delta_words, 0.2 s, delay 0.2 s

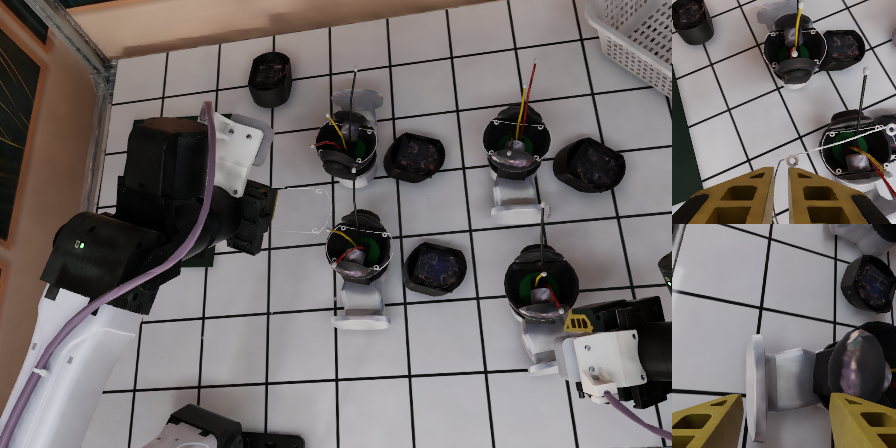R 123 757 142, -66 73 18, -10 -32 94, 43. L -219 630 308, 21 80 57, 92 4 -39, 4. Camera 877, -19 91 38, 98 20 0

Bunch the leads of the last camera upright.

R right 7 up 16 away 14 tipnear 1 cw 5 tipleft 10 open 11 L right 52 up 3 near 17 tipnear 1 ccw 3 close 4
